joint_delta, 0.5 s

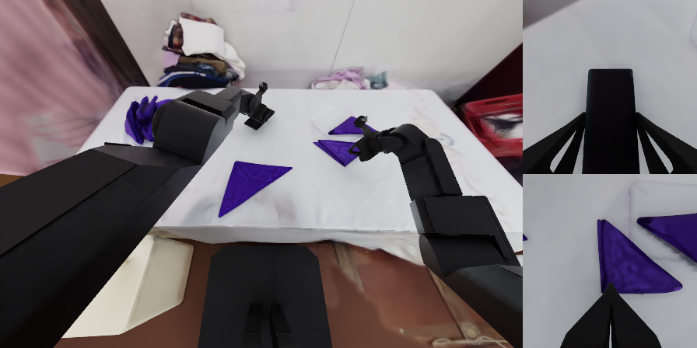R joints -21 31 3 -77 -36 39 70, 593 -326 68, 40 27 -88, 57 -82 1, 0. L joints 65 8 -19 4 4 -23 -32, 803 28 59, 48 -32 -82, -57 -82 -1, 72. Torso joints 92. Base. Camera 218 22 542, 50 0 -87, 0 -100 0

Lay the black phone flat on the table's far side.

R497500498487486494521500 L506504483486527501512459 T506 B500500500
